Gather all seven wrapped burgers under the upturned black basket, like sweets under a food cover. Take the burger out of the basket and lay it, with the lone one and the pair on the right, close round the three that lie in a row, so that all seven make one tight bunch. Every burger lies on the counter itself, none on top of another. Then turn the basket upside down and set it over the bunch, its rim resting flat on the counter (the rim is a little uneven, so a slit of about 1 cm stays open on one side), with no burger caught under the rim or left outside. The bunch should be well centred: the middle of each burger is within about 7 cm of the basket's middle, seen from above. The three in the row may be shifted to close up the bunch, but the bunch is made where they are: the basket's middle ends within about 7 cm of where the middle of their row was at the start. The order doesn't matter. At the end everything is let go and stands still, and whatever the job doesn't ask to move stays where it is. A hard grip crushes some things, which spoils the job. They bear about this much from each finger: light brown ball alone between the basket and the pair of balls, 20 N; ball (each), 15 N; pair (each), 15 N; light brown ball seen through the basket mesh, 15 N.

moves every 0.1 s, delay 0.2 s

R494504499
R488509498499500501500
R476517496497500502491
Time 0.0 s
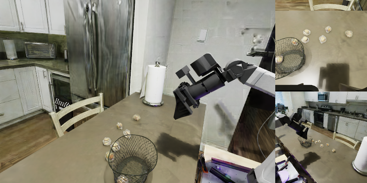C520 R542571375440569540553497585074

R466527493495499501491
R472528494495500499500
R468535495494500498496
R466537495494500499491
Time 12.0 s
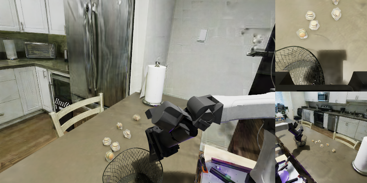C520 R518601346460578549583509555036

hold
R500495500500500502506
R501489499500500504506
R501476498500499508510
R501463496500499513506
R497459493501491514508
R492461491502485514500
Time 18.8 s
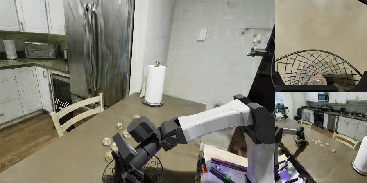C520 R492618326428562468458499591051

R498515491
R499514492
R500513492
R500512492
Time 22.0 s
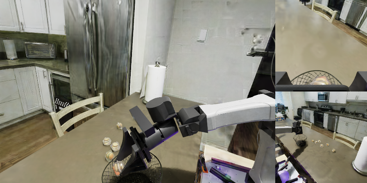C520 R490590325413540470463488592040

R487507547497518490500
R488518544496517487500
R490520546496518486500
R491515547496518487500
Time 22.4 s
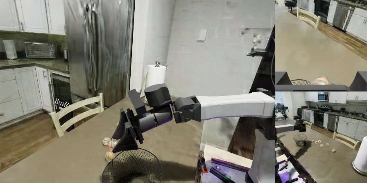C520 R483584338409537484478489597040

R492510545496517489500
R492509545496518489500
R493512546496518488500
R494513544496518487500
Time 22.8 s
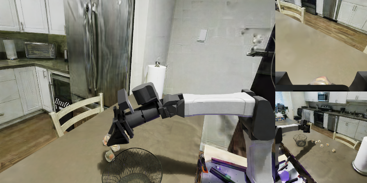C520 R476588353411545499496494600040

R495520544496518487500
R497525544496518486500
R498527542496517486500
R501535535496514485500
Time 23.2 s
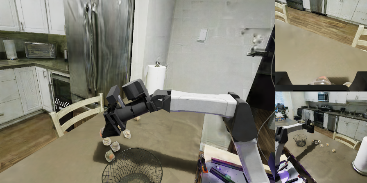C520 R470591363414550510510496599040

R505543527495511484500
R509539518496508486500
R510541512496505486500
R509542509496503487500
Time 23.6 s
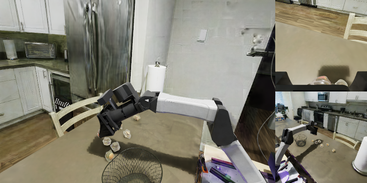C520 R466602373422560519522498597040

R507539509497502489500
R506538508497502490500
R508526508498502492500
R507521508498502493500
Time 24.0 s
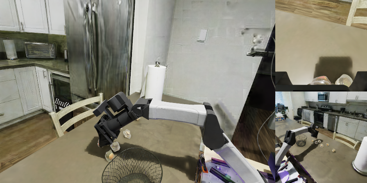C520 R466615373428568518523498597040

R507516508498502494500
R506512508499502495500
R507512508499502495500
R507512508499502495500
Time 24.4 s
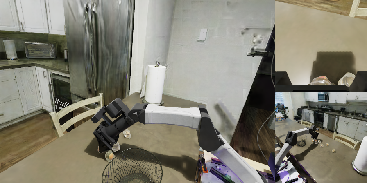C520 R466621373431570517523499597040

R506510508499502495500
R506509508498502495500
R507507507499502496500
R509505507499502496500
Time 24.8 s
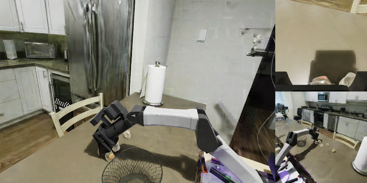C520 R466623374432571518523498597040

R510505507499501496514
R510505507499501496500
R510504507499501496500
R510504506499501496495
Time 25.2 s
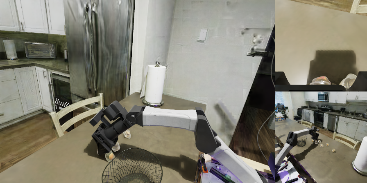C520 R465623374432571518524498597056

R510502506499501496500
R508499504499501496500
R505494502
R501488500
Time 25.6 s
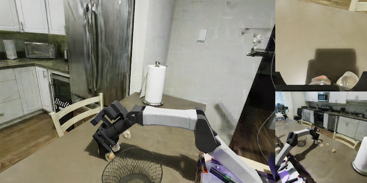C520 R468624375434573518525499597050

R500490500
R500496499
R502502499
R501502499
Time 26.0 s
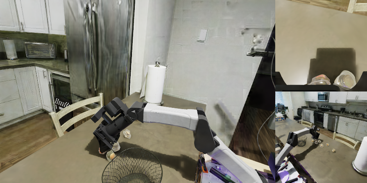C520 R468621376434573518525499597050

hold
hold
hold
hold
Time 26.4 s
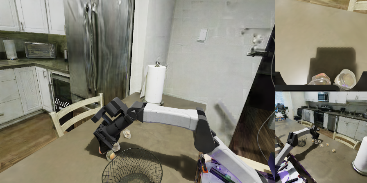C520 R468621376435574518525499597050

hold
hold
hold
hold
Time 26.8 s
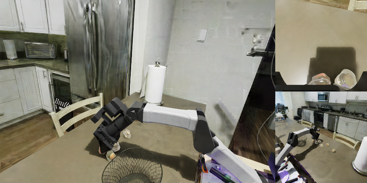C520 R468621376435574518525499597050

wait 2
R500494499500500502505
R501487500501500503505
R502475500501500505507
R502461499502500508500
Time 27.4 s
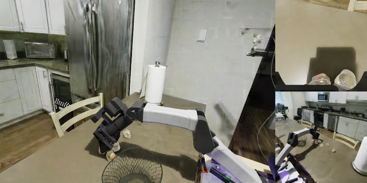C520 R468621376435574518525499597055

R503443501503500511507
R504426502504500515500
R502429502504500515500
R512436512504502514500
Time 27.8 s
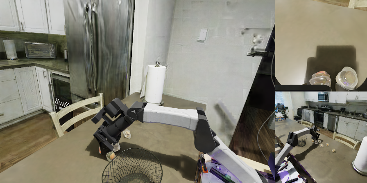C520 R469619375435574518525499597062

R521449522503503513500
R526461527502504511500
R526465533503505512500
R524465533504504514500
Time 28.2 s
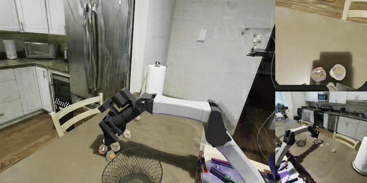C520 R475609377432571521528498596062

R524465529504502514500
R523463528504501514500
R523463529504501515500
R523465527505500514500
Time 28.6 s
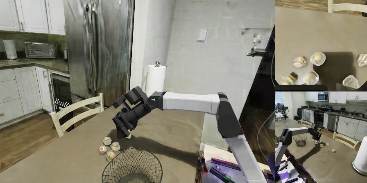C520 R487610390434570527537499593062

R515467518505499513500
R510472514505498511500
R507477510504497510500
R509481508503497508500
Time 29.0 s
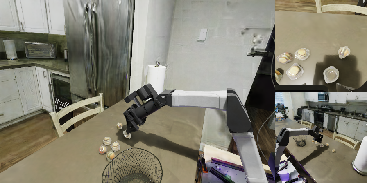C520 R495608399433567531542500591062

R509482507503497508500
R509479509504497508500
R506476507504497509500
R501475503505497509500
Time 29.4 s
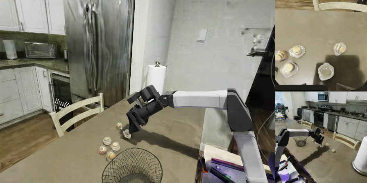C520 R498611401434568530543502590062

R499476500505496508500
R498479499504496507500
R499481499504496507500
R499483499503496506500
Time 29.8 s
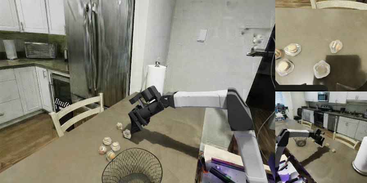C520 R500612403434569530543502590062

R499483499503496506500
R499482500503497506500
R499482500503497506500
R499482500504497506500
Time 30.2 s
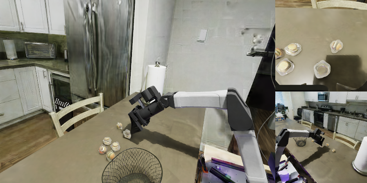C520 R500612402434569530543502590062

R499482500504497506500
R499482500504497506500
R499482500503497506500
R498481501503498506500
R497485501502499505500
R498493500
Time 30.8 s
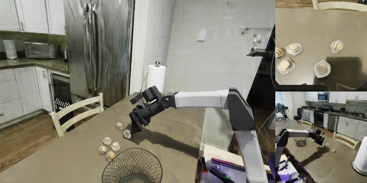C520 R500610402431566530541502591062

R500502499
R501508498
R502508498
R501505499
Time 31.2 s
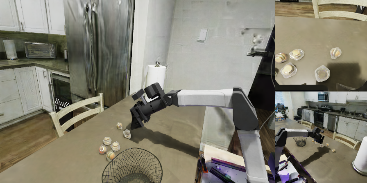C520 R499607403428563530540502592062

R501505499
R501504499
R501504499
R501504499
R501504499
R501504500
R496512501500500500500
R491519503501500501500
R485528506502500503500
R480531508503500505500
R481526509503501505500
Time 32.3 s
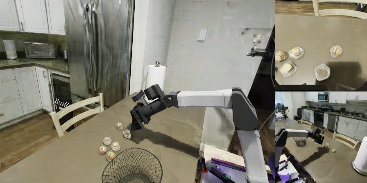C520 R499609403428563530540502592062

R482524508503501504500
R481518508503501505500
R481515508503501506500
R485514505502501504500
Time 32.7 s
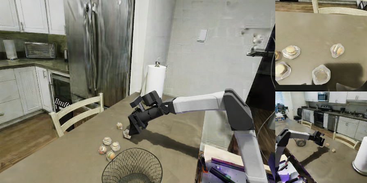C520 R497616405427561531540501592062

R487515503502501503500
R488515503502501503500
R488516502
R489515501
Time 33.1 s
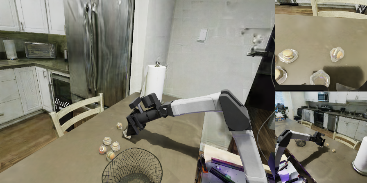C520 R494618406425557533540500592062

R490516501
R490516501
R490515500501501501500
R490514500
